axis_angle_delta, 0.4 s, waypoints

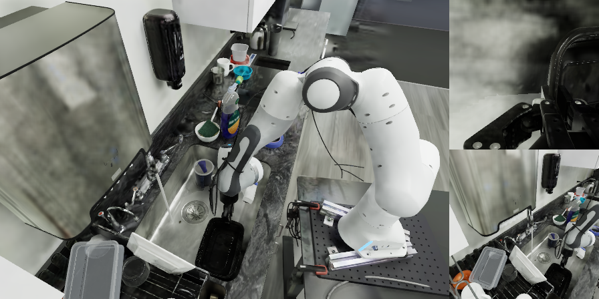R 475 -23 -104, -5 41 -91, 12 91 40, 13. Camera 422 471 867, 9 -68 -73, -99 -14 0

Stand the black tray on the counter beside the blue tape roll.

position: 3.2 -8.1 13.5; rotation: -0.31 -0.03 -0.95 6.9; gripper: 0.0
